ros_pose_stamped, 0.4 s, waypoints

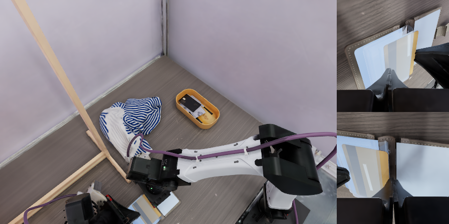R 272 -57 23, 20 25 -95, -7 -96 -27, 0. L 287 9 31, 7 -67 -74, -7 -74 66, 0. Camera 148 6 759, 38 -39 -84, -71 -70 0
right_pose: {position: {x: 0.2718, y: -0.0568, z: 0.0234}, orientation: {x: -0.986, y: 0.048, z: -0.096, w: 0.130}}
right_gripper: {position: 0.0000}
left_pose: {position: {x: 0.2874, y: 0.0091, z: 0.0311}, orientation: {x: 0.933, y: -0.018, z: 0.046, w: 0.357}}
left_gripper: {position: 0.0000}

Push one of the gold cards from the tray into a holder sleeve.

right_pose: {position: {x: 0.2739, y: -0.0514, z: 0.0249}, orientation: {x: -0.984, y: 0.048, z: -0.100, w: 0.137}}
left_pose: {position: {x: 0.2845, y: 0.0122, z: 0.0244}, orientation: {x: 0.939, y: -0.013, z: 0.043, w: 0.340}}
left_gripper: {position: 0.0004}
